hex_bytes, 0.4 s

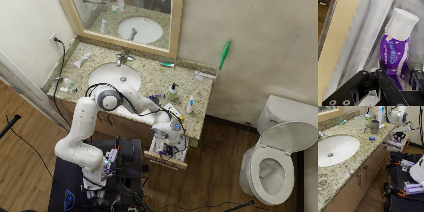R 56 1440 365, -12 98 -18, -9 17 98, 33. Camera 1332, 0 89 45, 100 0 0

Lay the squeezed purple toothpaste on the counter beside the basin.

8457A760A8007F8801FFE
